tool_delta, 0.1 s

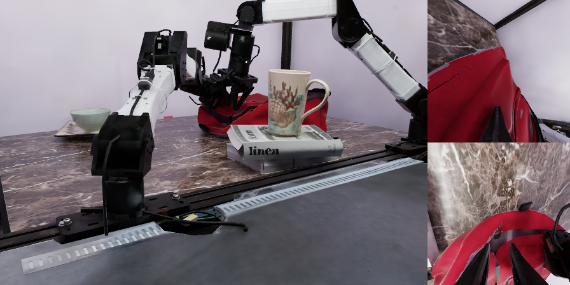R 52 165 1065, -15 97 17, -60 -23 76, 33. L 54 169 1237, 73 33 60, 48 -87 -10, 0. Camera 269, 0 25 97, 100 1 0

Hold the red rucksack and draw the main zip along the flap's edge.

R502498517505499501501 L494489502503499497500
